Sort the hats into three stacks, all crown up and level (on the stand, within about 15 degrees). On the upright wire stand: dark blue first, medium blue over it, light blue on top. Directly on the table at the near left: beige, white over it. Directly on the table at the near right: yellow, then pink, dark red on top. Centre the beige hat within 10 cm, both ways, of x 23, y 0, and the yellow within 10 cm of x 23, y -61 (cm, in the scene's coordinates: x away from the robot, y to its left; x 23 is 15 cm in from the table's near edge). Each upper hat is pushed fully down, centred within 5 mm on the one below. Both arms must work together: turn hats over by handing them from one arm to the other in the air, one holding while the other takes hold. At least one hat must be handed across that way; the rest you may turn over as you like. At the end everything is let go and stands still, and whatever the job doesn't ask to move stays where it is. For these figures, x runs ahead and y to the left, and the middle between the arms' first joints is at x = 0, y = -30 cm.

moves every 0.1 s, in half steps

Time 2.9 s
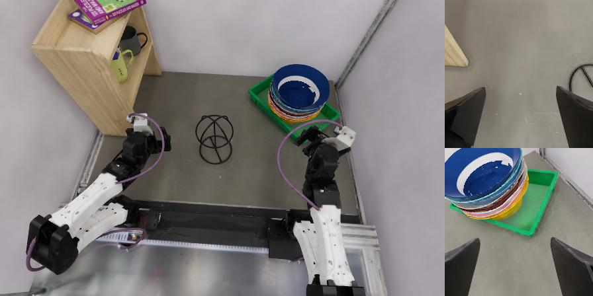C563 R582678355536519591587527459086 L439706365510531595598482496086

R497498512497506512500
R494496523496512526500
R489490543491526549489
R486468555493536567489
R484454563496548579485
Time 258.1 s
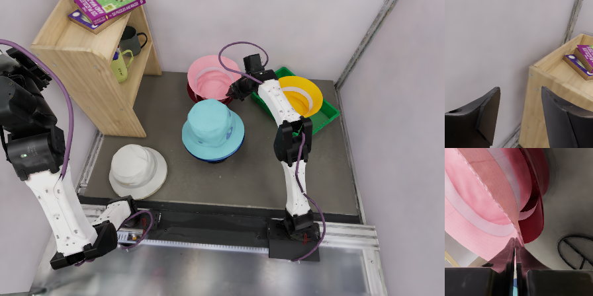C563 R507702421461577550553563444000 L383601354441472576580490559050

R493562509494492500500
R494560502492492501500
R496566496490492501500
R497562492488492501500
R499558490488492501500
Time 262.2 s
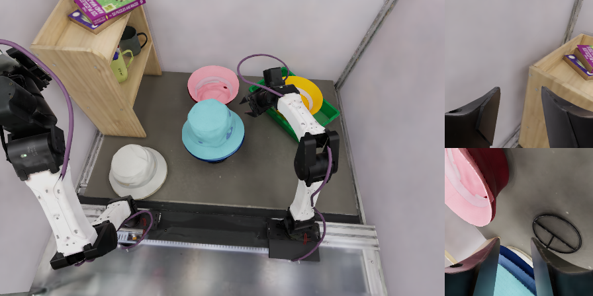C563 R526697400468578554546563437039 L383601354441472576580490559050

R662422472534576506506
R669460476523582506500
R675488480509588509500
R681504477503592512500
R665514484499584512500
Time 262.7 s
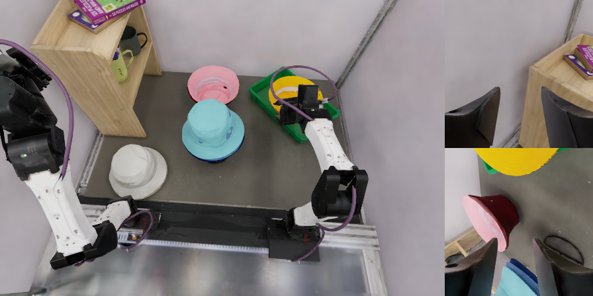C563 R559691391496571570511570429043 L383601354441472576580490559050

R648520490497576512500
R603538513491554509500
R568558529484538507500
R539572541480522503500
R528578550480514503500
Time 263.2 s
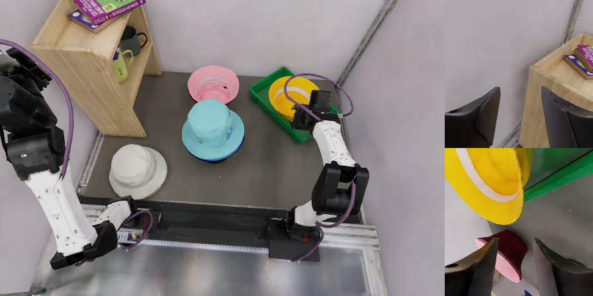C563 R574701392510578562489562423043 L383601354441472576580490559050

R524554550486512501500
R523532548494510498500
R523520546496510498500
R525522542496510498500
R523516536498510498500
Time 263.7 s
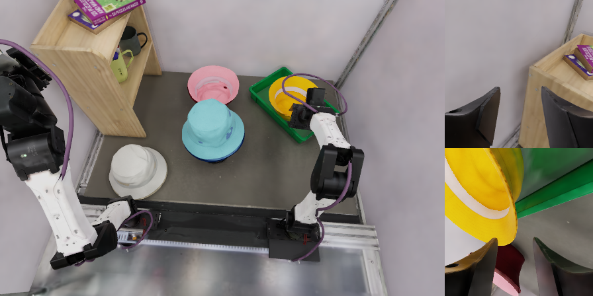C563 R575710397509583555487556418043 L383601354441472576580490559050

R522508527498510498500
R520498521502508498500
R520492521504508496500
R519496519502508496500
R517496519502508496500
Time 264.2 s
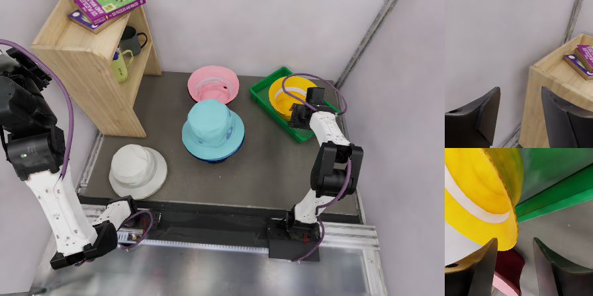C563 R575710398510583555487556418043 L383601354441472576580490559050

R515496517502508498500
R513500509500506498500
R508502503
hold
hold
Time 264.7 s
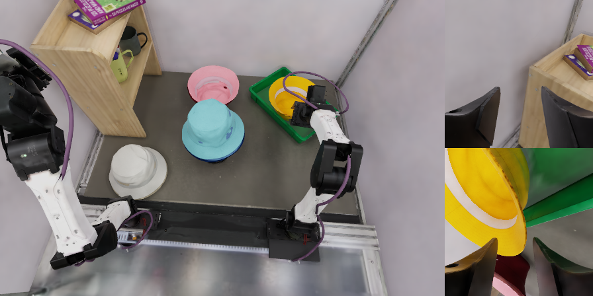C563 R578710400513583555485556419043 L383601354441472576580490559050

hold
hold
R498506502500498500489
R498512504500498500489
R499518508500498500492
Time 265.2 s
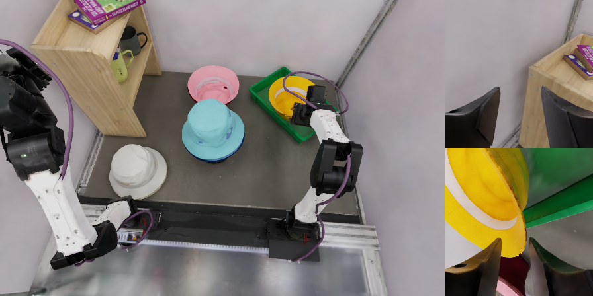C563 R578711400513583555485556419033 L383601354441472576580490559050

R501518508
R501518508500500500487
R501518508502500500487
R500514504502500500487
R498510502500498500495
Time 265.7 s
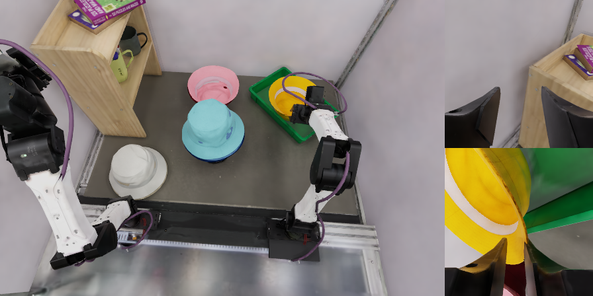C563 R578713402513582555485557419018 L383601354441472576580490559050

R498510498
R498510494
R498510496
R498506496
R498508496500500500483
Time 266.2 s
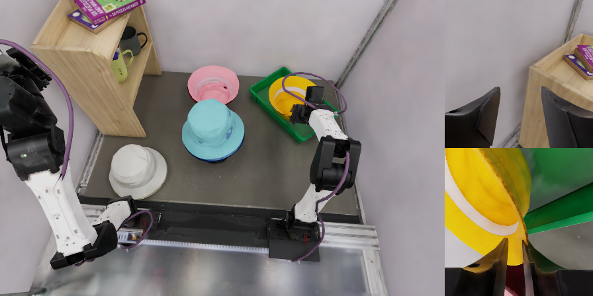C563 R578713402513582555485557419013 L383601354441472576580490559050

R498506496500500500483
R498508496500500500491
R498508494
R498508494
R498506494
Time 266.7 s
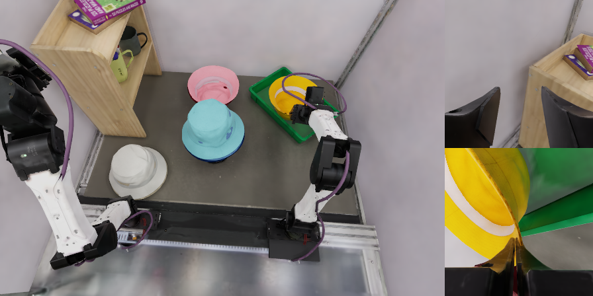C563 R578714402513582556485557420000 L383601354441472576580490559050

R498504494
R498504494
R498502494
R498502494
R500502494
R500502494
R500502494
R500502496
R500502494
R500502496
R500502496
R500502496
R500502496
R500476496 L521504513498512500500
R500450494 L540510527496522502500
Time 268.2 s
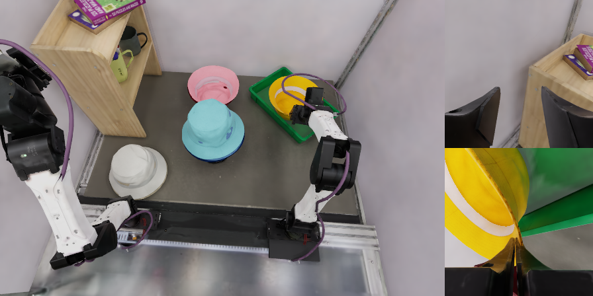C563 R578714402513582556485557419000 L383601355442472576581490558050

R500412494 L582522554494544502500
R500374496 L616532574490560505500
R492338499514482493500 L640540586488572507500
R484310501529464486500 L651536590490576507500
R471292484548438473500 L660536581491578509500
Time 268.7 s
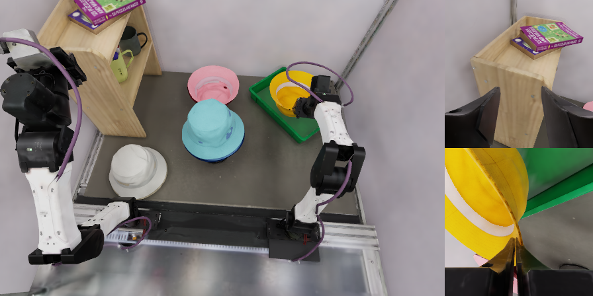C563 R577698399511584554491555417001 L406608367476477594597493523050

R458282471561418462500 L668540574491580509500
R460276471572410447500 L678542556493582509500
R466276478580410434500 L681540535495580508500
R470292494581422426500 L686538515497578508500
R472302508583434420500 L685536503497578508500
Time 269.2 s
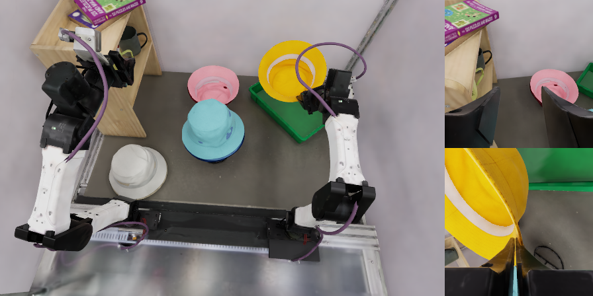C563 R571667390501561579542572444001 L438619376526487596596497473050

R459312513582440418500 L674528494498572506500
R447314512584442418500 L664528494498568506500
R424322507584440416500 L632524495500554506500
R418332504584442418500 L604520495502542504500
R416346500582442418500 L560508494504526502500
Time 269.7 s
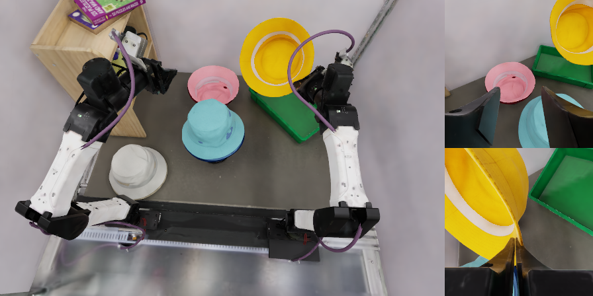C563 R559647388490533594583555489001 L464625374558492581581497441050

R414358498578444418500 L532496494506516500500
R414364496579444420500 L514492497506508500500
R411364492579444422500 L510492499506506500500
R415364490574448437500 L508494499506504500500
R419360486569454451500 L506494500506504500500
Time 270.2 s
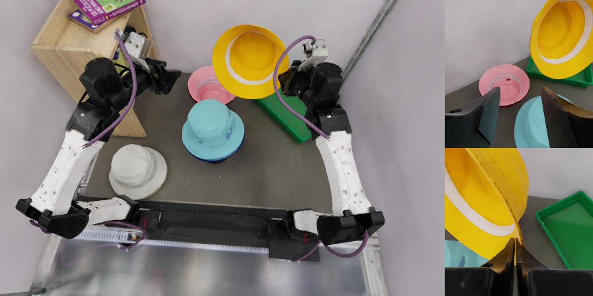C563 R544638386468518593594515530001 L466624374562491578578497438050

R413362488560460472500 L506498502
R407360493553462486500 L504500500
R412380502544468497500
R420404508536472499500
R446422508530480502500
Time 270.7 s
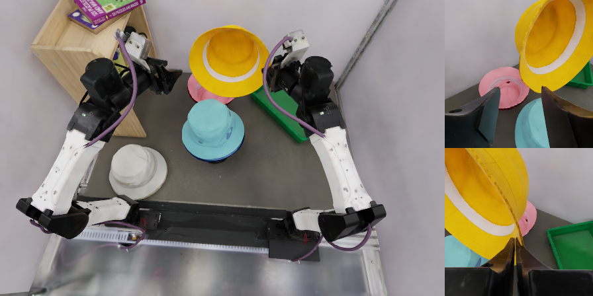C563 R529630385452512587588503548001 L467624374563489577578499437050

R468420504530486504500
R482412501530490506500
R486408501532492506500
R486410501532492506500
R486414501530492506500
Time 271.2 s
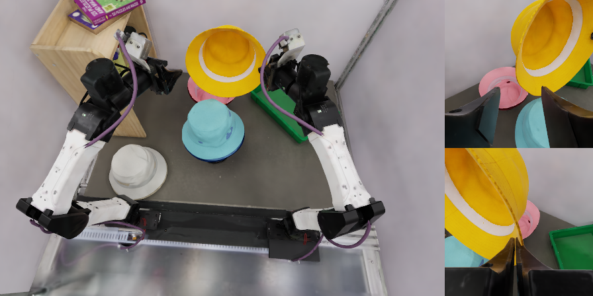C563 R528629385450510586587502550001 L467624374563489577578499437050

R488422501528492506500
R490438501524494504500
R492460503516496503500
R496480502510500501500
R498492504
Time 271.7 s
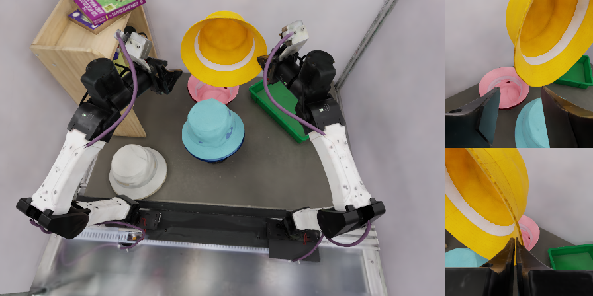C563 R526620385447499585585497553001 L467624374563489577578499437050

hold
R504504502
R504508502
R504510502
R504510502
R504508502
R504510502
R504508502
R502510502
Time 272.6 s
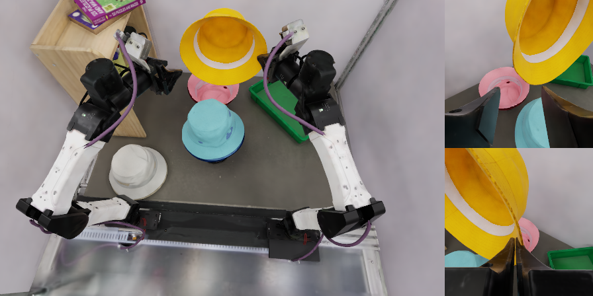C563 R526619385447498585585497553001 L467624374563489577578499437050

R502508500
R502508500
R502508500
R500508500
R500508500
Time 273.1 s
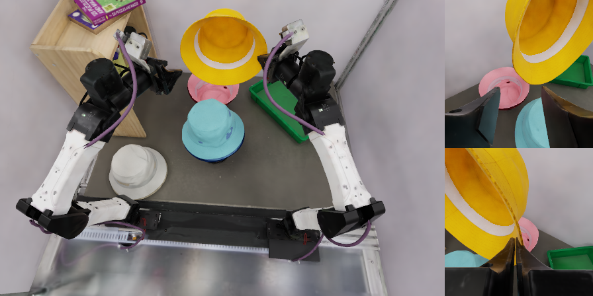C563 R526619385448498585585497552001 L467624374563489577578499437050

R500506498
hold
hold
hold
R502496498
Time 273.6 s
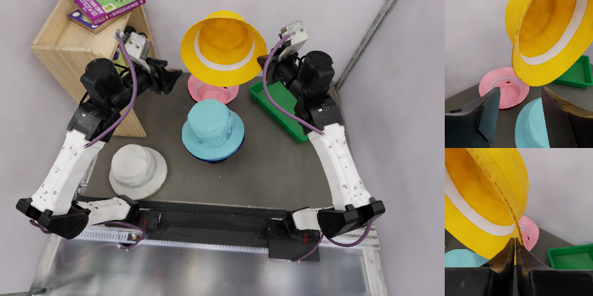C563 R526621385447499585585497552001 L467624374563489577578499437050

R502496498
R500496498 L511498515
R500494498 L520496531
R500494498 L531494544500500500491
R502494498 L534486550502500500491
R502494498 L527476542506498498494
R500494498 L520464531510498495492
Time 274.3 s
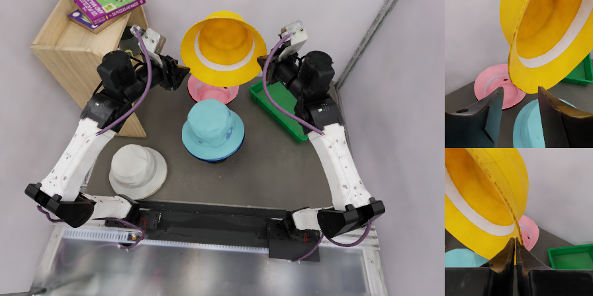C563 R526621385447500585585497552001 L472628380564495577577498436041

R500494498 L514458525512498493492
R500494498 L512456523512498493494
R502494498 L510460521512498493500
R500494498 L511464519512498493492
R500494498 L511464519512498495492
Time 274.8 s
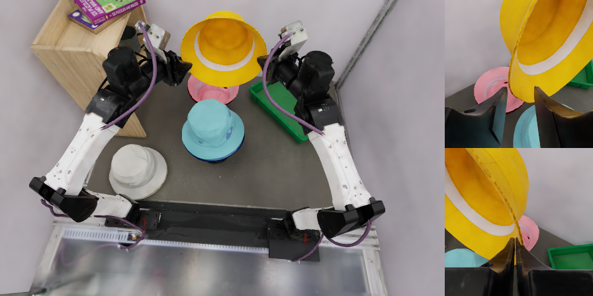C563 R526621385447500585585497552001 L474628383564494577577498436029

R500494498 L514462521512498493494
R502496498 L512462521510498493500
R500496498 L507464516510498495493
R500496498 L505464510510500495493
R500496498 L500464506510500495495
